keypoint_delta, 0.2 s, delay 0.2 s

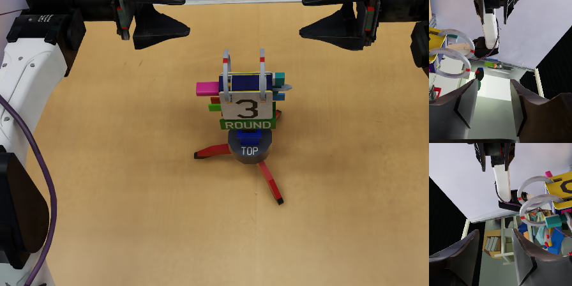R 72 515 428, -100 -2 6, -4 94 -34, 44. L -100 509 441, 100 2 -5, 3 -95 32, 44. Camera 854, -9 90 43, 99 10 0

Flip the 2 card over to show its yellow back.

R557501414563460631523537619 L483496481495460547502538526
